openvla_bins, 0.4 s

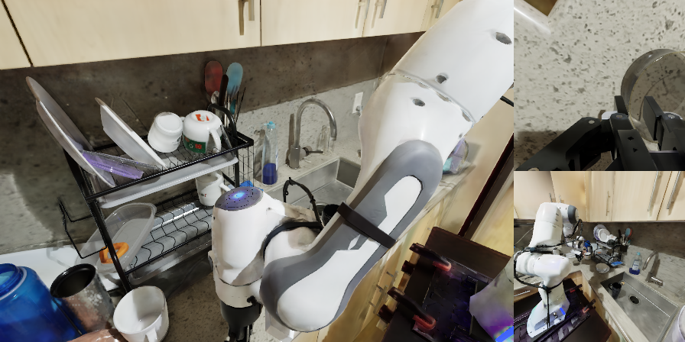R -29 355 494, -1 92 39, -31 36 -88, 22. Camera 633, -2 -85 -52

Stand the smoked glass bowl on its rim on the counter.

127 146 136 128 128 128 65
